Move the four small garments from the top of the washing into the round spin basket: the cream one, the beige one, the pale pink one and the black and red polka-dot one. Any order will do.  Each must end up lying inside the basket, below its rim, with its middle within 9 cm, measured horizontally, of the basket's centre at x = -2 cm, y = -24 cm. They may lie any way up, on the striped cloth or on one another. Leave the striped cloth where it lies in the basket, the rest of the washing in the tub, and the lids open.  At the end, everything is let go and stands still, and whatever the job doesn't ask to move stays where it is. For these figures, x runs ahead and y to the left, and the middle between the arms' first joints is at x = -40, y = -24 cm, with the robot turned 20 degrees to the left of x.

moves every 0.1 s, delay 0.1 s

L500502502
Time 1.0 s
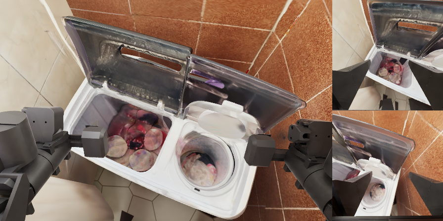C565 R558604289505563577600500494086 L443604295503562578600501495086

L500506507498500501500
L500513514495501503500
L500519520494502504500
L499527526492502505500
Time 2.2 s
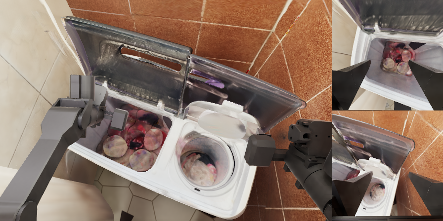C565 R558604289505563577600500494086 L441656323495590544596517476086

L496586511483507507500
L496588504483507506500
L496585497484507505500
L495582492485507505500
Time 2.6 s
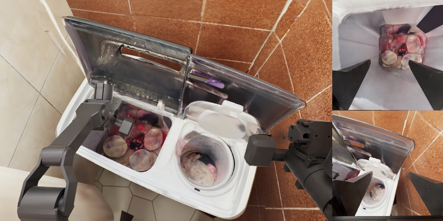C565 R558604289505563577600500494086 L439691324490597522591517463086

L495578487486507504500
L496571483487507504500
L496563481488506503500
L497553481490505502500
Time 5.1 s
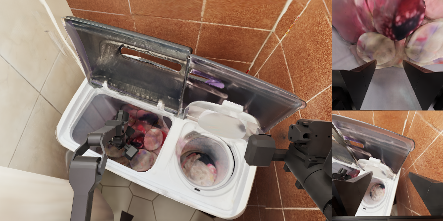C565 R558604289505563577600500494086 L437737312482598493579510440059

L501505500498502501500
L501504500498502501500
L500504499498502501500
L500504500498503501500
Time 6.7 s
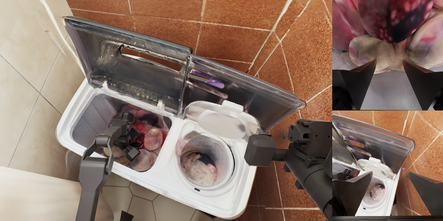C565 R558604289505563577600500494086 L437744311478596486574508433059

L499503500
L499504500
L499505499
L499503500
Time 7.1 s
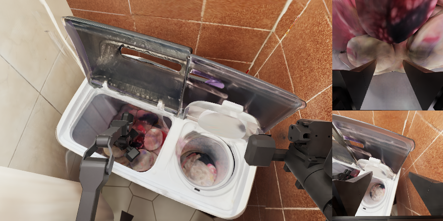C565 R558604289505563577600500494086 L437745311478596486574508433059

L500503499
L500504500
L500505500
L500505500
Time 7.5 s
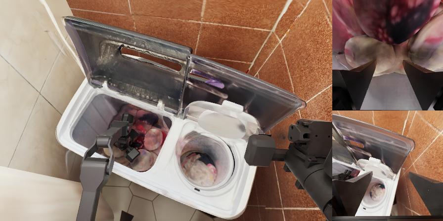C565 R558604289505563577600500494086 L437747311478596486574508433059

L500502501
L500503500
L500504499
L500505500
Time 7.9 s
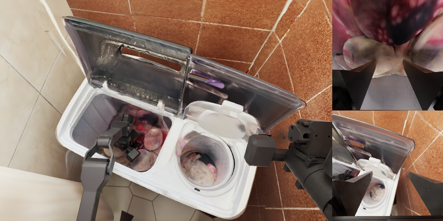C565 R558604289505563577600500494086 L437748311477596487574508433059

L500505500
L500500500
L500500500
hold
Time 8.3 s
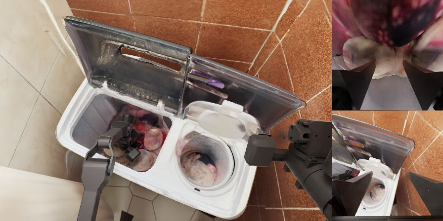C565 R558604289505563577600500494086 L437748312477596487573508433059

hold
L500503499
L499504500
L500505499
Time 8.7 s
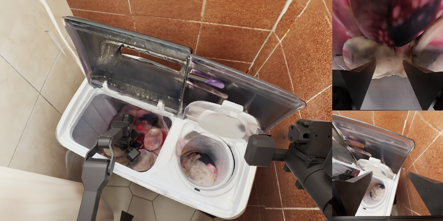C565 R558604289505563577600500494086 L437749312477596487573508433059

L500503499500500500460
L500503498500500500460
L500503497499500500460
L502503495498500500476
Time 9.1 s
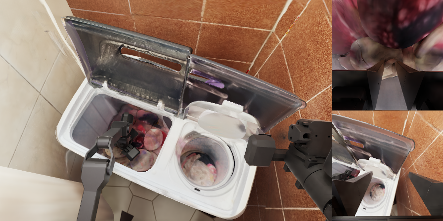C565 R558604289505563577600500494086 L436749313477597489574510433021

L501503496498500500482
L501502497499500500482
L501503496499500500483
L501503496
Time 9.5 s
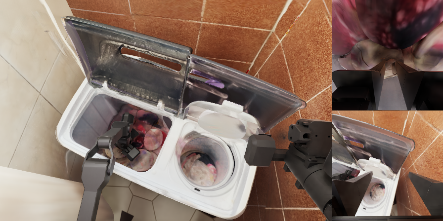C565 R558604289505563577600500494086 L436749313477597489573510433017

L500503496
L500502496
L501502496
L500503496
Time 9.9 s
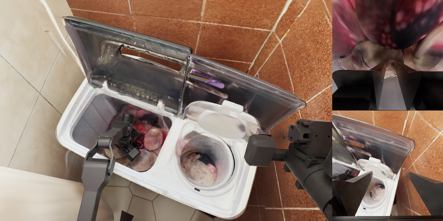C565 R558604289505563577600500494086 L437749313477597489573510433016

L500503496
L500503496
L501503496
L500502497
L500503496
L500497497
L500491496
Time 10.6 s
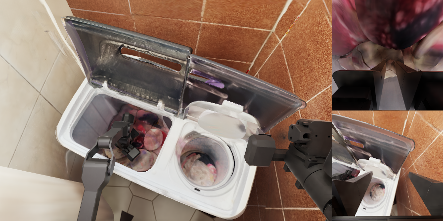C565 R558604289505563577600500494086 L437749313477597489573510433015

L502481496500499498490
L504473497502498497487
L507465500506496496487
L509462500507495495487
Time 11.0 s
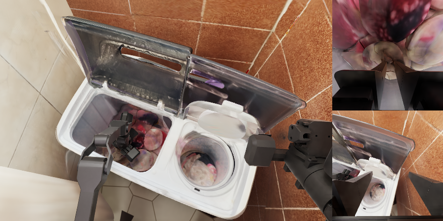C565 R558604289505563577600500494086 L438741311480597489575508434013

L511458499509494493490
L512455501510493492490
L514450500511492491490
L516446501512492491490
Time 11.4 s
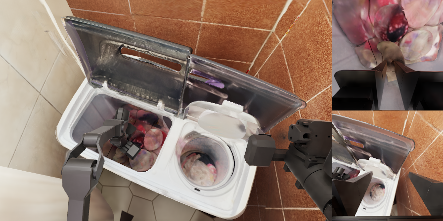C565 R558604289505563577600500494086 L443722311491600501582508444013

L518443499513491490490
L519441499512491490490
L520442495509491490490
L521443494507492491490
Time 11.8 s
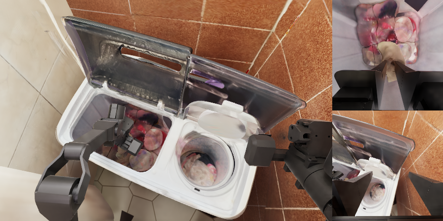C565 R558604289505563577600500494086 L450699311503598517589505455013

L522445491503493491490
L524445489501493491490
L524445488501493491490
L524445488502493491490
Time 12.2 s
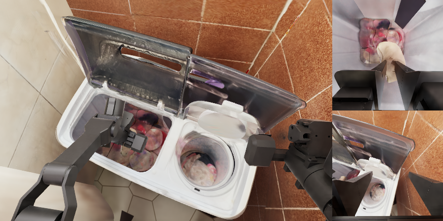C565 R558604289505563577600500494086 L459677307513597521594495465013

L524445489502494491490
L524444489501494491490
L525445487501493491490
L525447486501493491490
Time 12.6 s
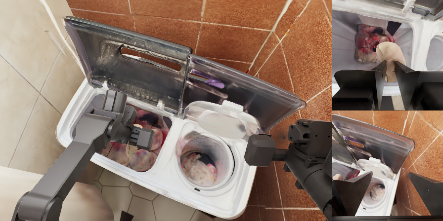C565 R558604289505563577600500494086 L469655303522594524595485473013

L529452482501493490490
L532455479501492490490
L536460474501492489490
L538462471502492489490
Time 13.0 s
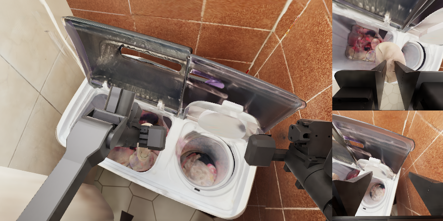C565 R558604289505563577600500494086 L480640296531591528595474482013

L534468472502493490490
L530473475501493491490
L521481484500495493490
L513487490500497496490
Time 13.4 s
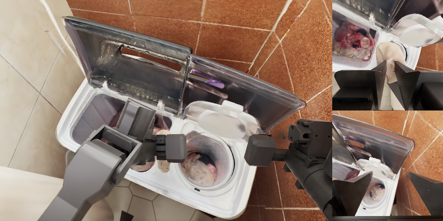C565 R558604289505563577600500494086 L494627285540585533592461492013

L505493496
L502496498
hold
hold
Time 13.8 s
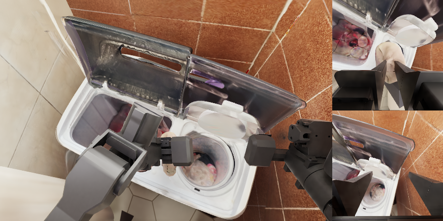C565 R558604289505563577600500494086 L495625284541585534591460492013

hold
hold
hold
hold
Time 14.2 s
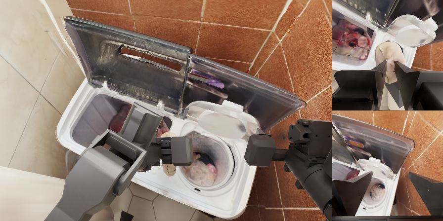C565 R558604289505563577600500494086 L495625284541585534591460492013

hold
L505504503499499499490
L519516509497497498490
L537534515492493496490
L552550517489490495490
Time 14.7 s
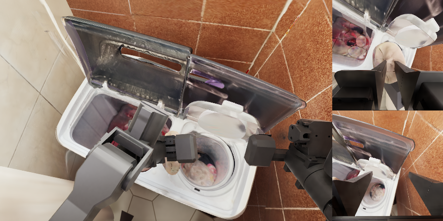C565 R558604289505563577600500494086 L502631287541585532590457498013

L560561514488489494490
L560567507487489494490
L554566500488490495490
L543555495490491496490
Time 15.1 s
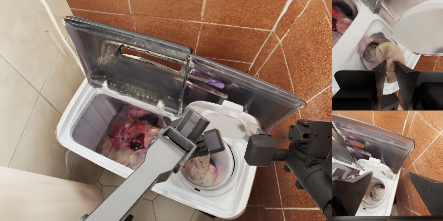C565 R558604289505563577600500494086 L523654290543587525586452517013

L526536495494494498490
L511515498497498499490
L502502501
hold
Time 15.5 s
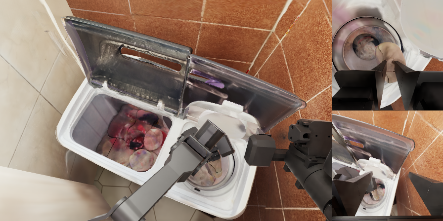C565 R558604289505563577600500494086 L532666289544587521583452527013

hold
hold
hold
hold
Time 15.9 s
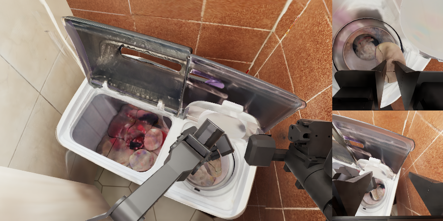C565 R558604289505563577600500494086 L532666289544587521583452527013

hold
hold
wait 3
L501506500
L501512501501500500490
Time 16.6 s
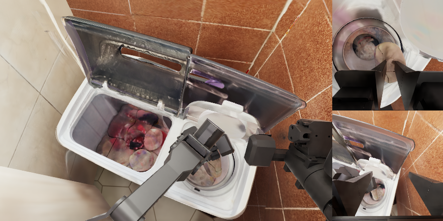C565 R558604289505563577600500494086 L532667289544587521583451527013

L502516500
L502516499500501501490
L502515500
L502516500
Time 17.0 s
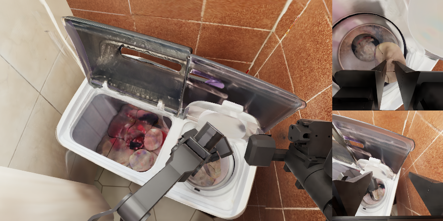C565 R558604289505563577600500494086 L533673289544587521584452526013

L501515501501501500490
L506512500502502501490
L510510500502504501490
L512509501502504501490
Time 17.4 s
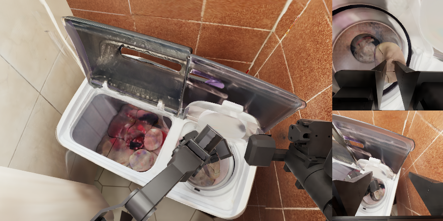C565 R558604289505563577600500494086 L535678289544587521585452522013

L511509502502504501490
L509507501502503501490
L511505501505505497490
L513504501508506493490
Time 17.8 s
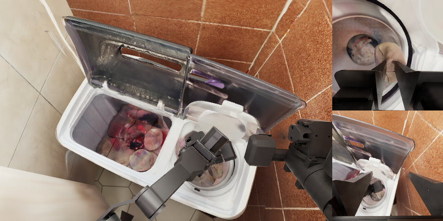C565 R558604289505563577600500494086 L539681290545586522586451516013

L513504500509507493490
L513504502509504492490
L513504504509502491490
L512504505508501490490
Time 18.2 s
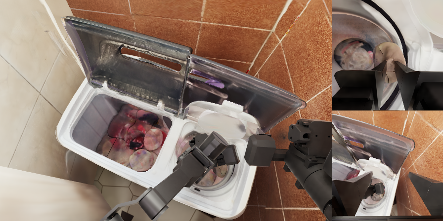C565 R558604289505563577600500494086 L544683291555578528581442504013

L506508503503500492490
L500512502499498493490
L497514502497497493490
L497515502497497493490
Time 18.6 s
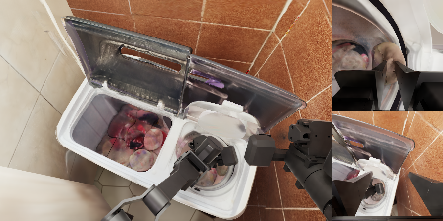C565 R558604289505563577600500494086 L546687292564570532573432503013

L497514502498498493490
L499514501497497497490
L500515500496496501490
L502514501496495502490
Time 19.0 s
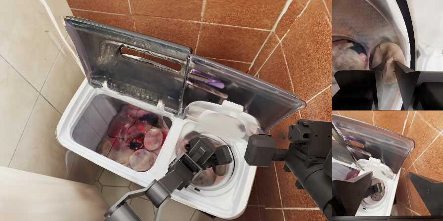C565 R558604289505563577600500494086 L546693293566568532569429509013

L501515501496495502490
L501515501496495502490
L501510501497497502490
L502509501497497501490
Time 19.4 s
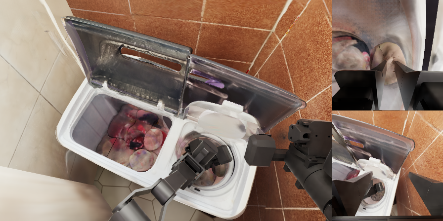C565 R558604289505563577600500494086 L546698293562572532571431517013

L501509501497495500490
L502511500497495499490
L502510500497496499490
L501508501497496500490
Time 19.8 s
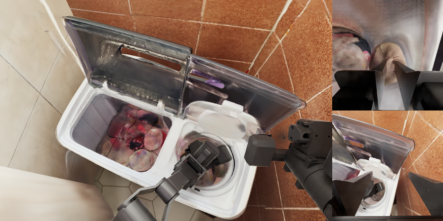C565 R558604289505563577600500494086 L547702293561573533569432524013

L501507501497496500490
L502507500497497500490
L501507501498497500490
L501505500
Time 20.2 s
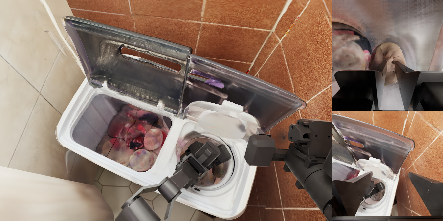C565 R558604289505563577600500494086 L547705293559574533568433529013

L500504500498498499490
L500504501498497498490
L500504501498497497490
L500505500498498498490
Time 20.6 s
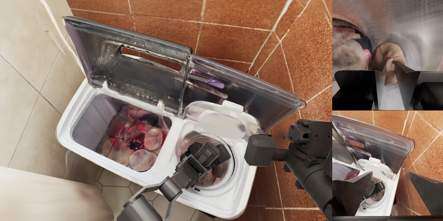C565 R558604289505563577600500494086 L547707294559573533565432533013

L500505499497498498490
L499505500497497498490
L499505501498497498490
L499504501498498498490
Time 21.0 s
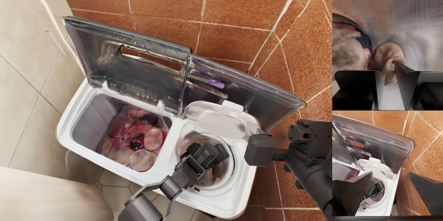C565 R558604289505563577600500494086 L547708294560573533562431537013

L499505501498498498490
L499505500497497498490
L500503500498498499490
hold
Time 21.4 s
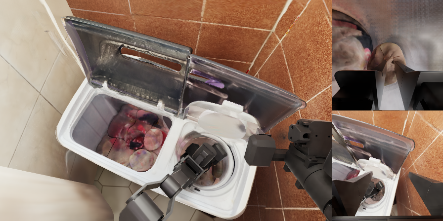C565 R558604289505563577600500494086 L547710294561572532559431542013

hold
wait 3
L500501500500500500514
L500500500500500500512
L500500499500500500511
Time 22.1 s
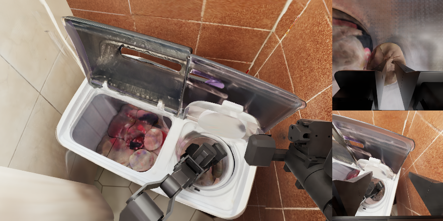C565 R558604289505563577600500494086 L547710294561572532559431542028

hold
hold
hold
L499502499
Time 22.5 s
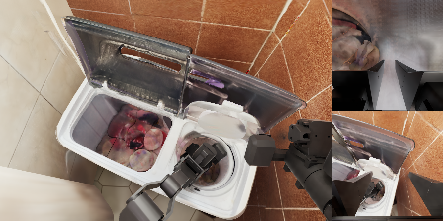C565 R558604289505563577600500494086 L547710294561572533559431541023

L501491499505505504500
L502482498509510508500
L500475497511513508500
L498473498510514506500
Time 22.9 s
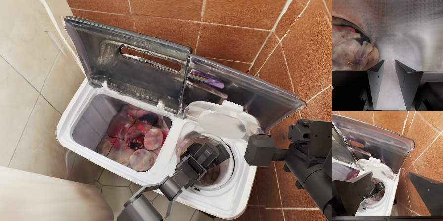C565 R558604289505563577600500494086 L547704293559574533568433528023

L495471499510512500500
L493468500509510494500
L496466499506506491500
L501465499503502491500
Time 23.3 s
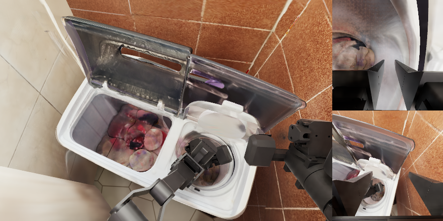C565 R558604289505563577600500494086 L545692293567567532568427510023

L504461499499500496500
L503458499497499501500
L494453497496498504500
L484453494496497505500
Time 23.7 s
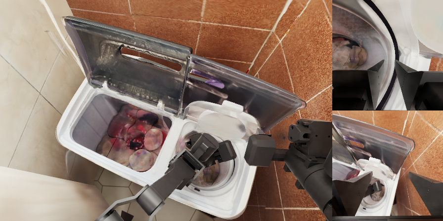C565 R558604289505563577600500494086 L546675292568567531567427513023

L472457491497501507507
L464461491498505508507
L457464490500508508510
L453466489501510508506
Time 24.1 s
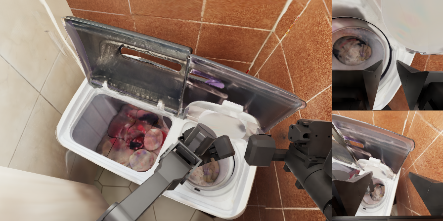C565 R558604289505563577600500494086 L532659289561575526575435512031

L452467489501511509510
L452467489501510509506
L452466488501510509510
L452466489502511508506
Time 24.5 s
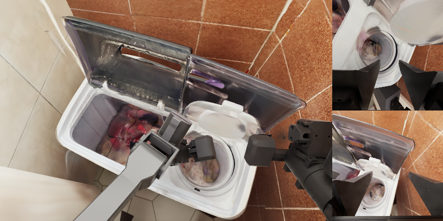C565 R558604289505563577600500494086 L513646284555582518583444501043

L452466490502511509509
L452466490501510509505
L457470490501509508508
L463474491501509506505
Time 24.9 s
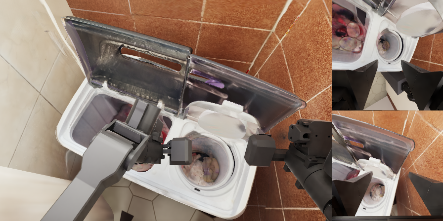C565 R558604289505563577600500494086 L494632281547588512588455487052

L474482494501506504506
L483487497501504503500
L493494498
L498498499
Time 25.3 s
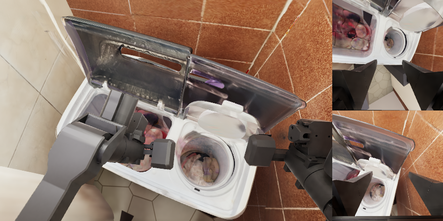C565 R558604289505563577600500494086 L486627279544589509589459481057

hold
hold
L500503503
L498511512500500502500
L496524523501501504500
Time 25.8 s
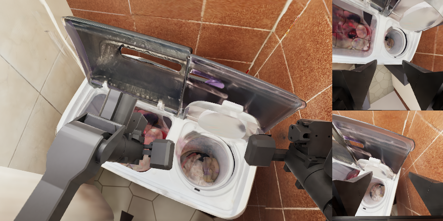C565 R558604289505563577600500494086 L486628280543590509589459481057

L493538534501502506500
L489550541500503507500
L484562544500503508500
L479572544500504509500
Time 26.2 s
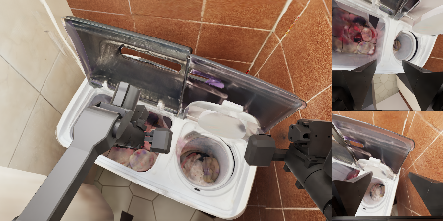C565 R558604289505563577600500494086 L481648295535593508592468478057

L474582541499505510500
L469588535498505510500
L465593527497506510500
L462595518497506510500
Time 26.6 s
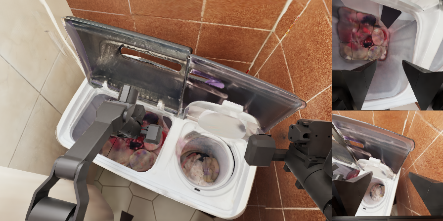C565 R558604289505563577600500494086 L469683309522598503594480472057

L462593508497506509500
L463588499496506508500
L466580492495506507500
L470570488496505506500
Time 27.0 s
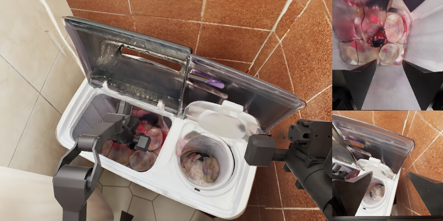C565 R558604289505563577600500494086 L454718309511599495593488466057

L475556487497504505500
L482541488498504503500
L490524493499503502500
L496510497
